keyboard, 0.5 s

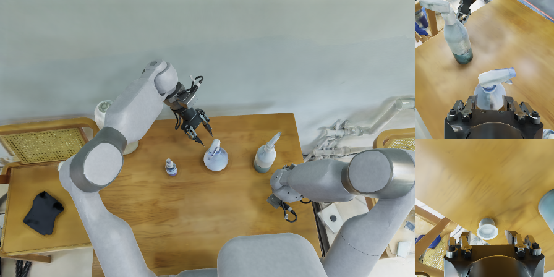R 326 1164 373, 34 86 38, -75 0 67, 60. L -4 1038 465, 45 85 -28, -62 6 -79, 45. Camera 1198, 0 91 41, 100 0 0

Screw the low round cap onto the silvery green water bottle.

R> x41
